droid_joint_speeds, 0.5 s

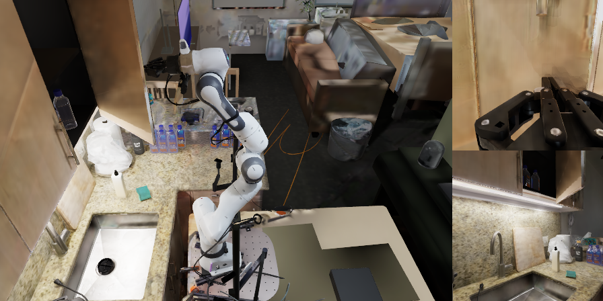R joints 19 -54 -23 -85 -15 118 -10, 237 -247 1076, 98 -12 -15, 12 99 -3, 1. Camera 17 964 1626, -7 -77 -63, -100 10 0

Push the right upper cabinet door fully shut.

[-0.01, 0.14, 0.09, -0.09, 0.00, 0.18, 0.15, 1.00]
